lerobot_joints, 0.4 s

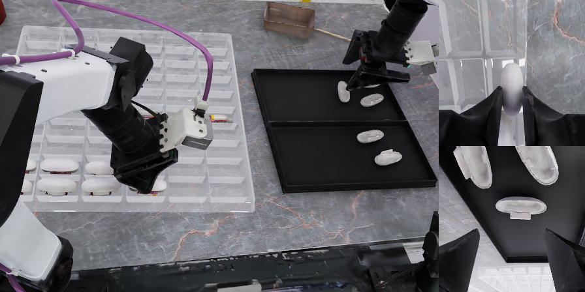R joints -2 126 105 -66 0 98, 447 -287 67, 6 0 -100, -98 18 -6, 75. L joints -26 77 43 -45 31 63, 181 150 60, -7 -54 -84, -100 5 5, 22. Camera -266 190 713, 61 -20 -77, -12 -98 16
{"right_j1.pos": -2.4, "right_j2.pos": 125.5, "right_j3.pos": 105.2, "right_j4.pos": -66.1, "right_j5.pos": 0.3, "right_j6.pos": 98.3, "right_grip.pos": 86, "left_j1.pos": -25.6, "left_j2.pos": 76.9, "left_j3.pos": 43.0, "left_j4.pos": -44.6, "left_j5.pos": 31.0, "left_j6.pos": 63.0, "left_grip.pos": 26}

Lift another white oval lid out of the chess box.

{"right_j1.pos": -2.2, "right_j2.pos": 129.3, "right_j3.pos": 105.8, "right_j4.pos": -66.2, "right_j5.pos": 1.2, "right_j6.pos": 97.1, "right_grip.pos": 86, "left_j1.pos": -25.4, "left_j2.pos": 78.8, "left_j3.pos": 40.4, "left_j4.pos": -38.1, "left_j5.pos": 29.4, "left_j6.pos": 62.3, "left_grip.pos": 0}
